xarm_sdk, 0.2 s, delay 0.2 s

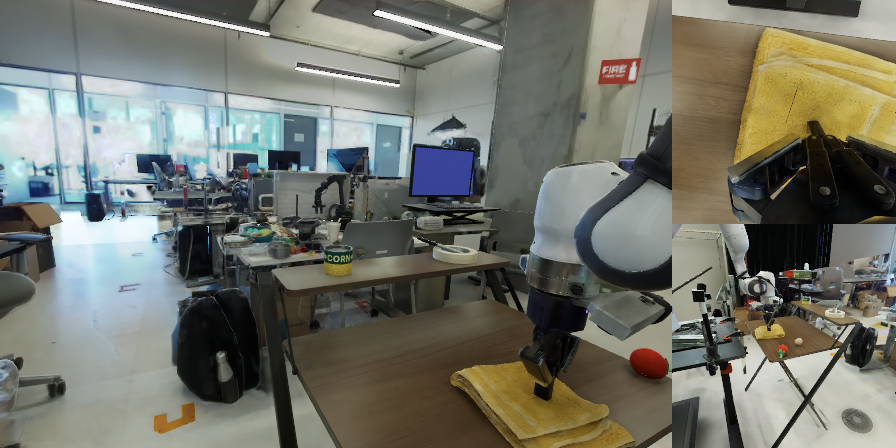R 545 40 35, 0 0 -100, -15 99 0, 0. Camera 264 527 367, 90 -40 -18, -40 -92 4
arm.set_servo_cartesian([545.1, 39.8, 35.1, -179.7, -0.2, -171.6])
arm.set_gripper_position(0)

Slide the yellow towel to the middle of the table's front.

arm.set_servo_cartesian([554.7, 23.0, 89.8, -180.0, -0.3, -170.3])
arm.set_gripper_position(381)
